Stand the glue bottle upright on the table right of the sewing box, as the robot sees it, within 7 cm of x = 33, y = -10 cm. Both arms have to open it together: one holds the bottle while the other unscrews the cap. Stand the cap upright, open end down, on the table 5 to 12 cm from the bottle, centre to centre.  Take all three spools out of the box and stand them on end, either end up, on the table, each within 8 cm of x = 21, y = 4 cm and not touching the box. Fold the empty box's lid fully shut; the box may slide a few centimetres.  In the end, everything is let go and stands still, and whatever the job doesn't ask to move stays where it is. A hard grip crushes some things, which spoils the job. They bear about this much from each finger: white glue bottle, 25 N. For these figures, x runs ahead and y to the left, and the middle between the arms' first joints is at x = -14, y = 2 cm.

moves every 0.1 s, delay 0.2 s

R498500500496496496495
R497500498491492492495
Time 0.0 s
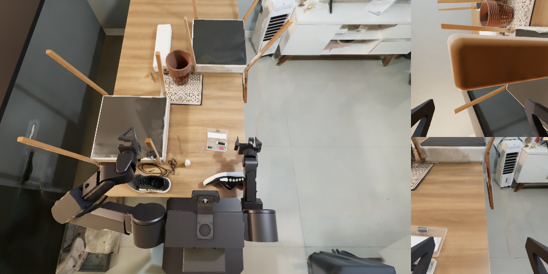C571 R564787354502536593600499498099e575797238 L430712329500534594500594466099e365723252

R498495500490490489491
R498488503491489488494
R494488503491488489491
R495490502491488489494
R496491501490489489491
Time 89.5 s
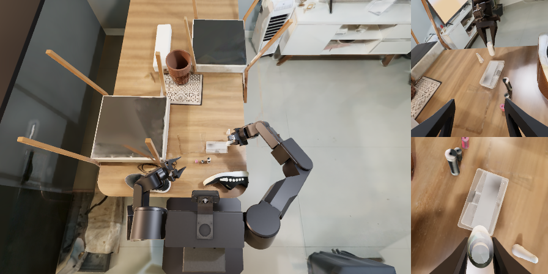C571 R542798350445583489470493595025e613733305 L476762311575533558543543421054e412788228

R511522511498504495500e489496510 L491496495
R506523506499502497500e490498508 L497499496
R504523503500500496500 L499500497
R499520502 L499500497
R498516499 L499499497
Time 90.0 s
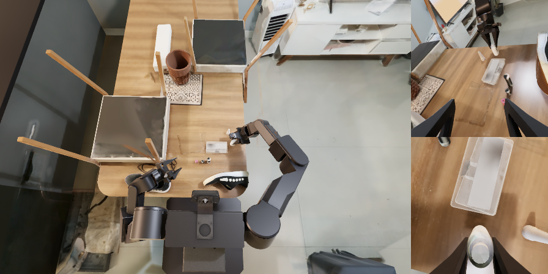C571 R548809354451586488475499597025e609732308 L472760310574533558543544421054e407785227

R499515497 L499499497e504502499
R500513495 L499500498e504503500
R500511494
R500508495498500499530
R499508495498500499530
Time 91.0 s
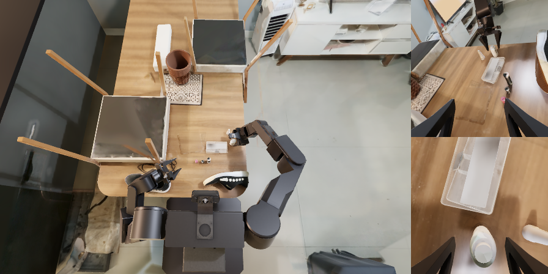C571 R547812354451586488476499597054e607734309 L472760309574534559542544421054e408785226

R502493500
R505485501
R509473504
R512465506e512475499
R514470511e511474500
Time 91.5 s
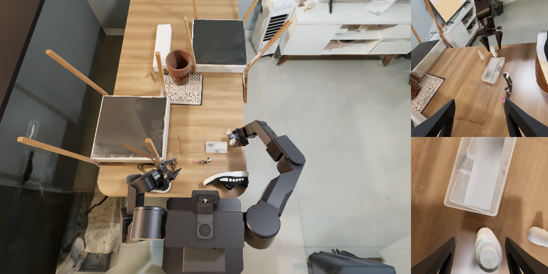C571 R547812352452586485474502597054e607733309 L472760309573534559542544421054e408785226

R518473511503500499500
R515479505
R516479505 Le506504502
R516477508 Le507504502
R512479507 L500498501
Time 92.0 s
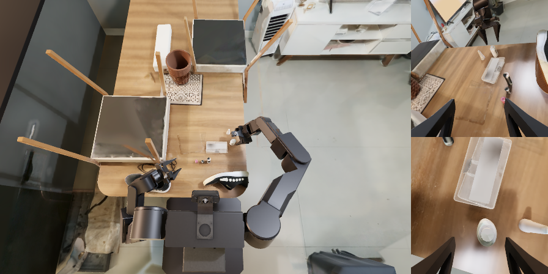C571 R552802354452586486474501597054e610726310 L472761309573535558542545421054e408785226

R509482506e505481500 L499499501
R509484506e505480500
R511484506
R511485505
R510486504
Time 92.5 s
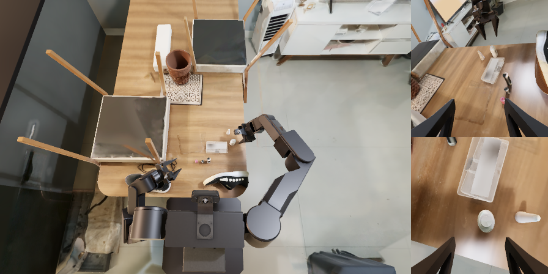C571 R554797356452586486474501596054e611721310 L472760309574534558543544421054e410786226

R509486504
R507487504e504485499 Le505503503
R506489503e504487499 Le505503503
R507490503 L500498502
R505491504 L501499502
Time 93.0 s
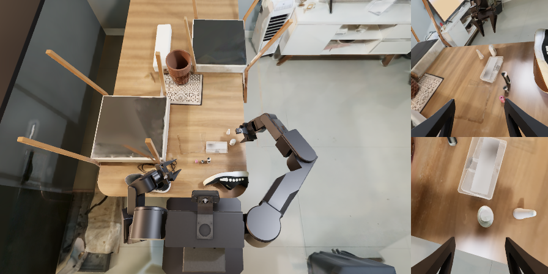C571 R556796356452587486474501596054e612719310 L472760308573535558542544421054e410786226

R505491503
R505491504
R504492503
R502496502
R500498500
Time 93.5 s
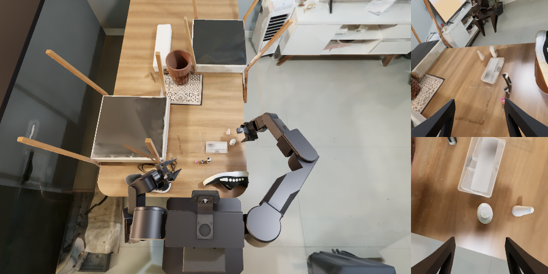C571 R557794356452587487475500597054e612718309 L472760309574534558542544421054e411787226

hold
hold
hold
hold
hold
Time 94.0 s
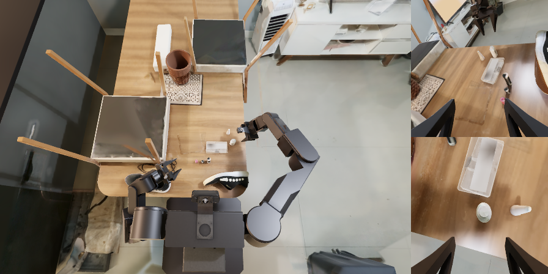C571 R557794356451586487475500597054e613717309 L472760309574534558542544421054e411787226

hold
hold
hold
hold
hold
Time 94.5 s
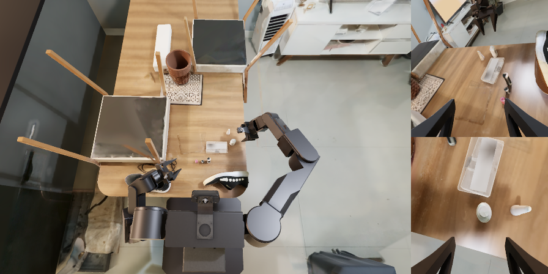C571 R557794356451586487475500597054e613717309 L472760309574534558542544421054e411787226

hold
hold
hold
hold
hold
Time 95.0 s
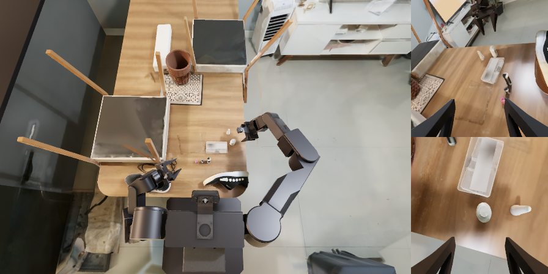C571 R557794356451586487475500597054e613717309 L472760309574534558542544421054e411787226

done
